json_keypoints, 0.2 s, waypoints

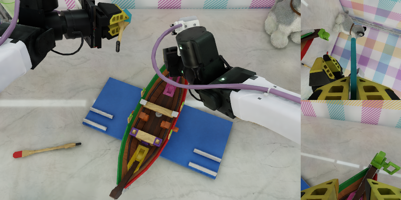R 431 -48 183, 82 24 -52, 26 -97 -3, 29. L 443 79 281, 42 -85 -31, 35 -16 92, 5. Camera 12 2 714, 46 3 -89, 1 -100 -2
{"right": {"points": [332.2, -76.7, 244.9, 424.4, -24.4, 183.6, 437.1, -72.0, 182.0]}, "left": {"points": [392.1, 181.1, 318.3, 447.3, 76.9, 292.8, 438.4, 80.8, 269.7]}}

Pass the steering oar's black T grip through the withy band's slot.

{"right": {"points": [319.9, -85.6, 273.4, 398.8, -1.6, 231.7, 427.0, -41.7, 233.3]}, "left": {"points": [392.2, 180.9, 319.3, 446.4, 77.2, 290.9, 439.3, 80.5, 272.5]}}
